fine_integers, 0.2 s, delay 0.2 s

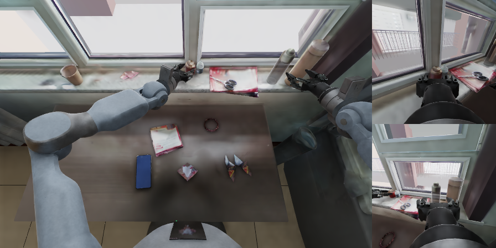R 650 -441 333, 91 17 -38, 18 -98 0, 81. L 786 -11 216, 80 -45 -38, -50 -87 -1, 56. Camera 150 0 906, 43 1 -91, 0 -100 -1
64990,-44119,33331,-25188,-2281,-16828,8079,78555,-1079,21583,23219,-6258,15564,5579

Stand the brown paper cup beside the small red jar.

64987,-44097,33323,-25201,-2286,-16814,7976,75278,659,25537,23211,-6288,15578,5480
